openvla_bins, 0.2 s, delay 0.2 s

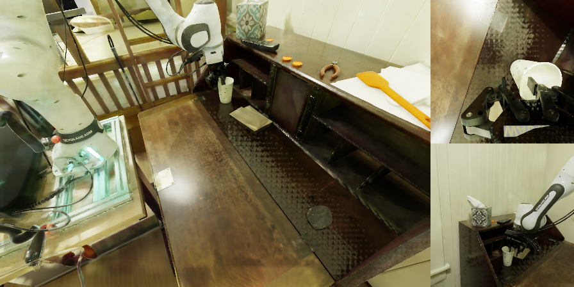R 25 -275 860, 18 59 79, 65 -67 36, 49. Camera 526, -8 -69 -72

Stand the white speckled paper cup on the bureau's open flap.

128 128 128 128 128 128 20
